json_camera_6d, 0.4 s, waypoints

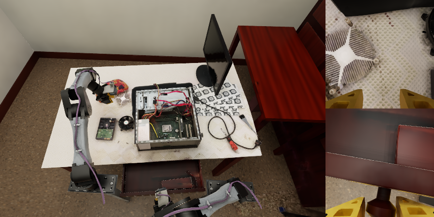R -6 484 945, -17 -14 97, 97 -21 14, 25. L -318 -59 1095, 53 46 71, -2 84 -54, 30. Camera 1003, 0 -52 -85
{"right": {"position": [-0.006, 0.484, 0.945], "rotation": [-0.181, -0.968, -0.171, 0.968, -0.206, 0.144], "gripper": 0.025}, "left": {"position": [-0.318, -0.059, 1.095], "rotation": [0.849, -0.268, -0.455, -0.020, 0.844, -0.535], "gripper": 0.030}}

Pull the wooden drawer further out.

{"right": {"position": [-0.006, 0.496, 0.938], "rotation": [-0.220, -0.963, -0.155, 0.959, -0.243, 0.145], "gripper": 0.020}, "left": {"position": [-0.318, -0.059, 1.095], "rotation": [0.849, -0.276, -0.451, -0.010, 0.845, -0.535], "gripper": 0.030}}
